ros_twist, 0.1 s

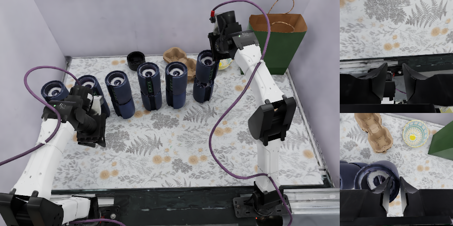R 521 -194 252, 70 9 -71, 16 -99 4, 18. L 208 253 187, 26 -10 -96, -6 -99 9, 34. Camera -178 11 952, 54 -1 -84, -6 -100 -3

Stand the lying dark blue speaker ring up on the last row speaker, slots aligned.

right_twist: {linear: {x: 0.005, y: 0.002, z: -0.022}, angular: {x: 0.00, y: 0.06, z: 0.00}}
right_gripper: {position: 0.000}
left_twist: {linear: {x: 0.000, y: 0.000, z: 0.000}, angular: {x: 0.00, y: 0.00, z: 0.00}}
left_gripper: {position: 0.034}
